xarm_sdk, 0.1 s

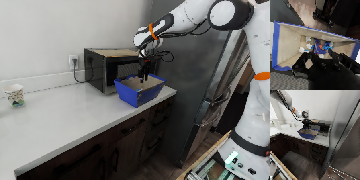R 619 60 164, -15 -8 -98, -41 91 -1, 64. Camera -27 661 496, 70 -57 -43, -58 -80 13
arm.set_servo_cartesian([619.0, 60.1, 164.4, -179.2, -10.0, -155.9])
arm.set_gripper_position(618)

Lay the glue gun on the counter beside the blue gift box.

arm.set_servo_cartesian([621.2, 59.7, 161.3, -179.1, -10.2, -155.7])
arm.set_gripper_position(617)
